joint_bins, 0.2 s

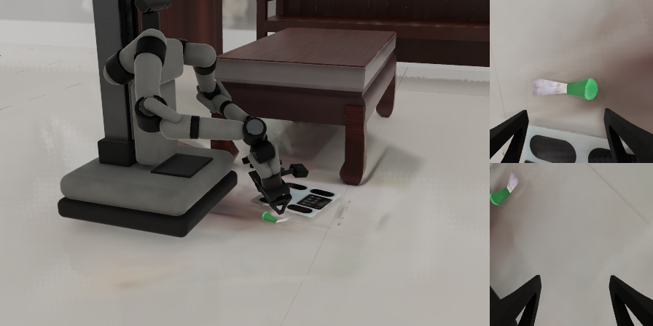R joints -32 43 -30 -91 10 60 -62, 485 -229 201, 2 42 -91, 68 -67 -30, 61. L joints 11 55 -24 -127 -36 5 -49, 367 83 118, 25 -51 -82, -88 24 -41, 69. Camera 890 -1667 875, -31 89 -34, 94 33 0

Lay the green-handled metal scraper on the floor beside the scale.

done
